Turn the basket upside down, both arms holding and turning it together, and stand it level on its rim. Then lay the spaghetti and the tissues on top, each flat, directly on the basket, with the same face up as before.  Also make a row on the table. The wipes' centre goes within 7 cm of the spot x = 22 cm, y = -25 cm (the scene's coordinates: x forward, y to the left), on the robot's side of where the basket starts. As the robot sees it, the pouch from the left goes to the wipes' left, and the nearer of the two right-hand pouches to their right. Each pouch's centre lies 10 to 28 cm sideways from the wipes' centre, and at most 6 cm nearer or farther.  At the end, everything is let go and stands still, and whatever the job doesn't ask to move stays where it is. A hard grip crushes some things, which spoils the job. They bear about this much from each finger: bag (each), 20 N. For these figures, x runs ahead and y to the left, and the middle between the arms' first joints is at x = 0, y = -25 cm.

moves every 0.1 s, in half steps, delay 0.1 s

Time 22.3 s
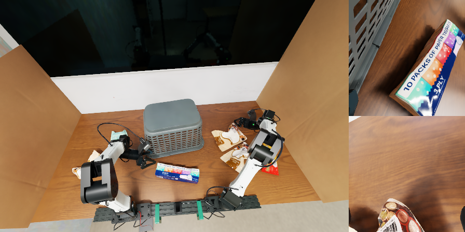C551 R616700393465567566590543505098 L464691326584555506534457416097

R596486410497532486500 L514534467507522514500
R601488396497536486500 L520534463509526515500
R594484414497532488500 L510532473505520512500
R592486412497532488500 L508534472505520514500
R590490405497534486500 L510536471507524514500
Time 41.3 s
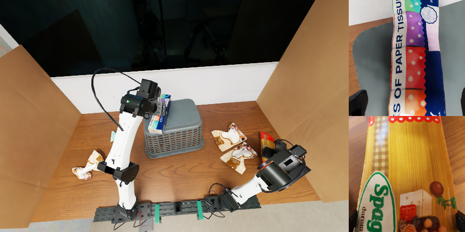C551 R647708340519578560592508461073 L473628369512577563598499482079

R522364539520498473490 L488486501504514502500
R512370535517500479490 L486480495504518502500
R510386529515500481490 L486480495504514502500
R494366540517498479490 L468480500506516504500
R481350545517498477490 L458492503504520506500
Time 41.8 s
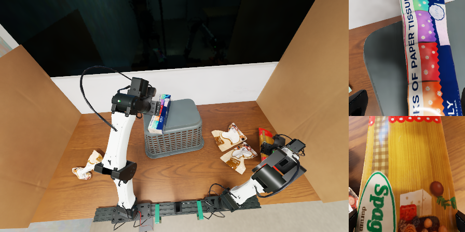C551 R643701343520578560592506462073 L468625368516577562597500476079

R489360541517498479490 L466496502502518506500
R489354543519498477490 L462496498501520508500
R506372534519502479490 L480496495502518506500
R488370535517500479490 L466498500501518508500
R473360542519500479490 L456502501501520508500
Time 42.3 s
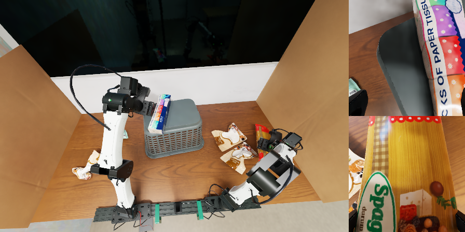C551 R636693346518578559593506464073 L460626368517577561595503469079

R459350546519498479490 L443504506501522510500
R479358541521500479490 L464504506501520508500
R504376532521502479490 L490502505502518506500
R496380530519504481490 L487518513500518506505
R472376532517502483490 L467530520496520508505
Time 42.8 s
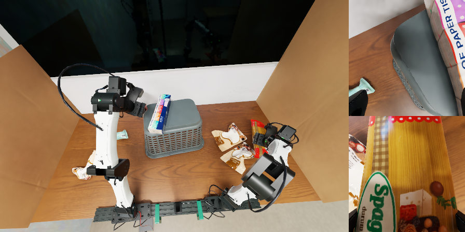C551 R627685350517579559594505466073 L451625367518578560592507462080

R451360541519498483490 L448542523493520512500
R474362538525500480490 L467534520495518510500
R500374530525504480490 L489530519496516506500
R490380525523504481490 L485540521492518505500
R468374530521502483490 L466552526490518507500
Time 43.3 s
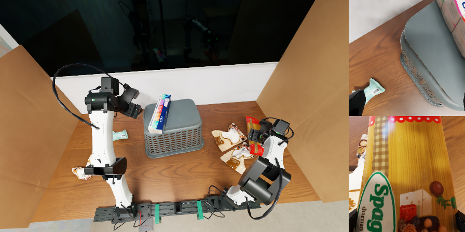C551 R619679353516579559595504468073 L444627368519579559589512456084

R446362537521498483490 L452562529489520509500
R466364534525500482490 L468548524494518508500
R494378526527504482490 L487536519494514504500
R487382521525506484490 L485538519494516504500
R464378526521504485490 L468550524492518505500
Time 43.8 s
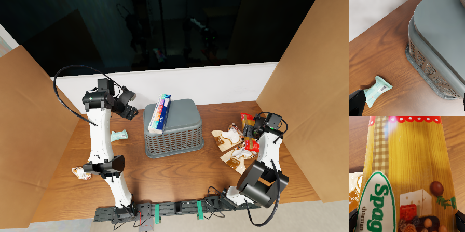C551 R610673357515580558596504471073 L437632370519582554585514450084

R442364532523502485490 L454562527490520507500
R462366530529502484490 L468556524490518505500
R466366526529506484490 L473556522492520505500
R458370523527506486490 L471554520494522506500
R442368526525504488490 L461564522492524507500
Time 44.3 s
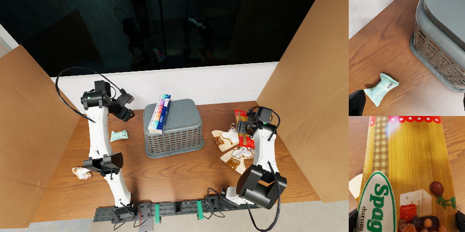C551 R599667360514581557597502474073 L430639372519585550581515443084

R461376522529504490490 L471556520492518505500
R465374520531506490490 L473564522490520505500
R457376519529506490490 L471570522490522505500
R438370522527504490490 L460578524488522505500
R459378519529506490490 L469568520490518503500
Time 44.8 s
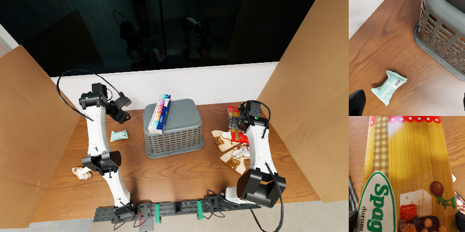C551 R586660364512581557597501478073 L423646373518587546574518436084

R461384520529508492490 L471568520490518501500
R461390518527510492490 L471568520492520503500
R443388520526506494490 L463576522490522503500
R463398522526506496490 L471570518490518501500
R463406520524508496490 L471570518490518501500
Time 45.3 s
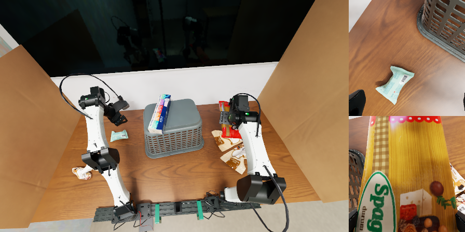C551 R571651367510579561598501482073 L416654375518590540568518429084

R459410519522510495490 L471566516492520503500
R438404522522508495490 L463574518492522503500
R461408520524508498490 L471564516494518502500
R463408520526510498490 L469564516494518502500
R459410517526510496490 L469566516494520504500
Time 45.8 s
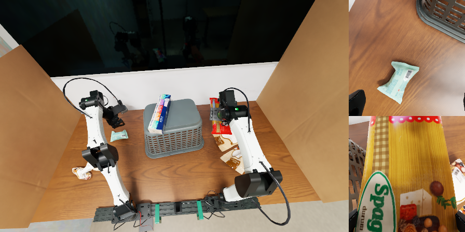C551 R559647369509579561599500485073 L410663377519592535561517423084

R441406520526508496490 L463580518492522503500
R461414516526508498490 L471566516494518502500
R463414516526512500490 L469560516496518504500
R459414515526512500490 L467558518500518506500
R441410520528510500490 L461570518498520508500
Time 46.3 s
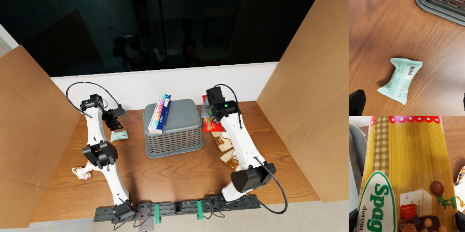C551 R546643372509578562599499487073 L405672378520593530553516417084

R459418513528510502490 L469566510494516504500
R463422514528512502490 L470578506488518503500
R459422513528512500490 L465584508490518503500
R441418518528510500490 L461586510492520505500
R461424512526510502490 L470566506494516506500
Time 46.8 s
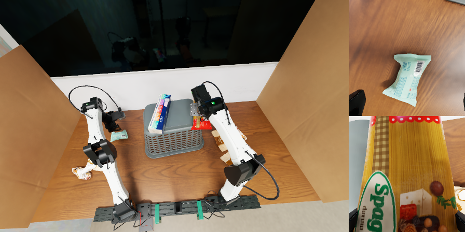C551 R531641374508577564600498490073 L400680380519594527545516412084

R463430514528512504490 L472572504492518505500
R461432514528514502490 L471578508492520505500
R449432515528512502490 L467586510494520506500
R463436510526512502490 L472574506494516504500
R477440509524514503490 L478564503494514504500
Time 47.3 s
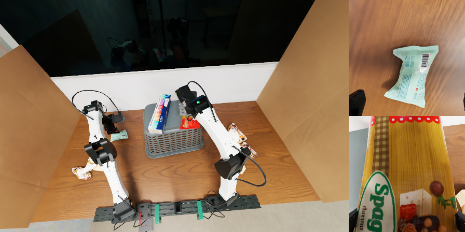C551 R516641376506576565600498493073 L395689381518596524536516408084

R489440509524516502490 L484566499492514501500
R489438511526514504490 L484568501492514501500
R489440509526514504490 L486568499490512501500
R493440510526512504490 L486566497490510499500
R499436510526514502490 L488558499492508499500
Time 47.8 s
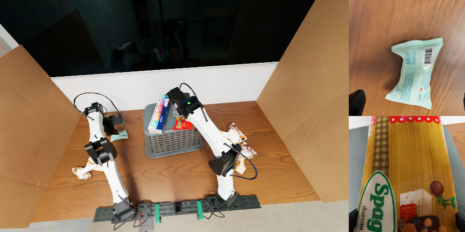C551 R509644377507576564600497492073 L393695381517596521529516406084

R503434510526512502490 L488548501494508500500
R503434508526512504490 L488546503496508500500
R503434508524512503490 L488546503494508500500
R501434508524512503490 L488546499494506500500
R507434508524512503490 L490542499496506500500
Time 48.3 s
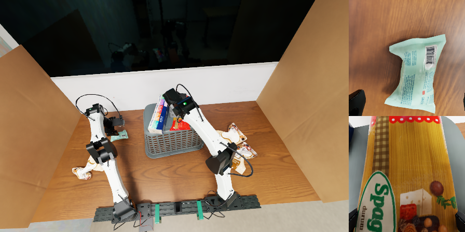C551 R505645377508576565600496492073 L392698382517597520526515405084

R514432507524512503490 L492538496494504500500
R518430505526512504490 L494530494494504500500
R520428507526512504490 L494524496
R520428505526512504490 L494524496
R520430505524512503490 L496524496
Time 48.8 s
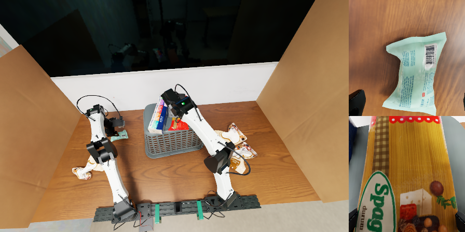C551 R504646378509576565600496491073 L391700382517597519525514404084

R518434505524510503490 L496522498
R516446503518508501490 L496522498
R514464497510504501490 L498518500
R510472495508502501490 L498504500
R506484494 L500494502
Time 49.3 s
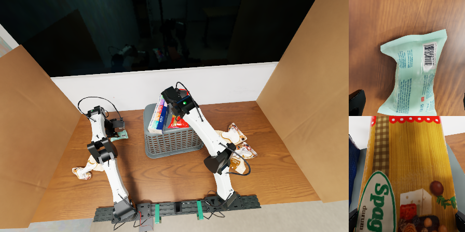C551 R506639379511570571599498487073 L391704381517597516524512404084

R504490494 L500494500
R502498496 L500494500
R500506498 L500494500
R498514500 L500494500
R498514500 L500494500
